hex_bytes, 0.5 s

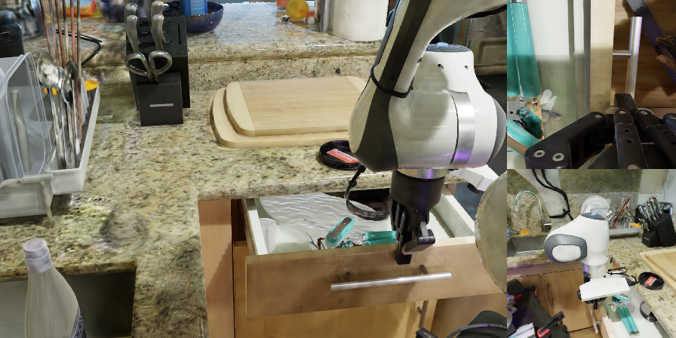R 242 548 698, -1 100 1, 13 1 -99, 0. Camera 502, 0 49 87, 100 0 0

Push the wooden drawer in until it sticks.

7FE6AB805800800800FFF
